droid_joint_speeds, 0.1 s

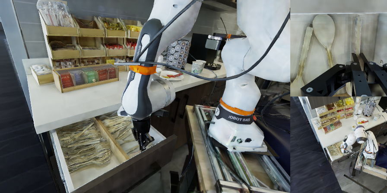R joints 24 26 -5 -150 56 166 -84, 331 80 -117, -15 12 -98, -71 68 19, 8. Camera 301 515 361, 9 -89 -46, -98 -15 9

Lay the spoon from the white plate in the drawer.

[-0.01, 0.01, 0.01, 0.00, 0.00, 0.01, -0.01, 0.99]
